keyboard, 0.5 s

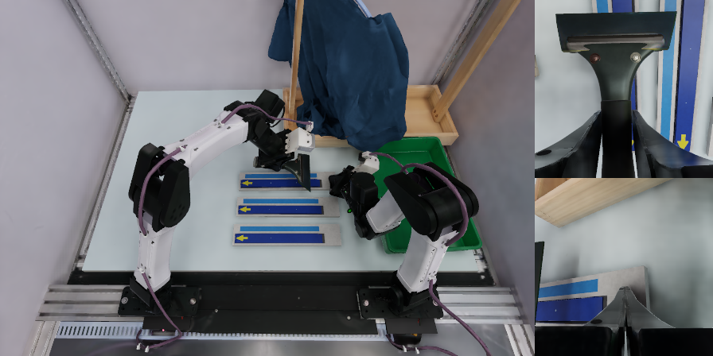R 189 830 495, -17 34 92, 88 48 -2, 0. L 19 738 488, 54 84 3, -3 6 -100, 28. Camera 858, -2 86 51, 100 2 0

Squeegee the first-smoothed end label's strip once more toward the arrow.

L> d18 f24 w2 x28
